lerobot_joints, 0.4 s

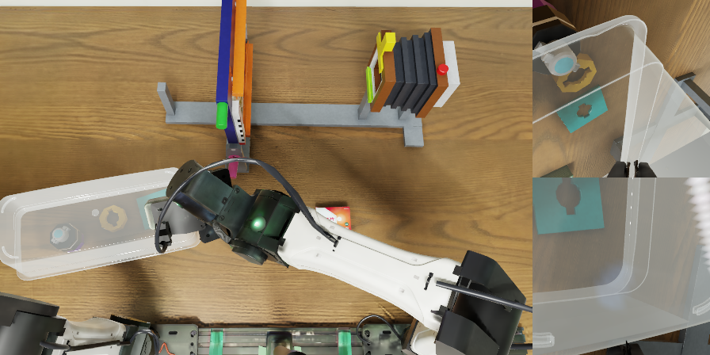R joints 63 98 78 -31 9 -51, 237 145 178, 42 47 -77, 82 18 55, 0. L joints 76 94 80 -89 40 -12, 162 460 194, 58 -33 -75, 82 18 55, 0. Camera 22 31 890, 33 -1 -94, 0 -100 1
{"right_j1.pos": 62.9, "right_j2.pos": 97.8, "right_j3.pos": 77.8, "right_j4.pos": -30.9, "right_j5.pos": 9.2, "right_j6.pos": -51.2, "right_grip.pos": 0, "left_j1.pos": 76.0, "left_j2.pos": 94.2, "left_j3.pos": 79.9, "left_j4.pos": -89.3, "left_j5.pos": 39.9, "left_j6.pos": -12.0, "left_grip.pos": 0}

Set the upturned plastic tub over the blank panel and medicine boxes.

{"right_j1.pos": 64.7, "right_j2.pos": 84.7, "right_j3.pos": 69.6, "right_j4.pos": -33.0, "right_j5.pos": 7.5, "right_j6.pos": -46.9, "right_grip.pos": 0, "left_j1.pos": 68.3, "left_j2.pos": 87.6, "left_j3.pos": 73.7, "left_j4.pos": -90.7, "left_j5.pos": 40.8, "left_j6.pos": -13.0, "left_grip.pos": 0}
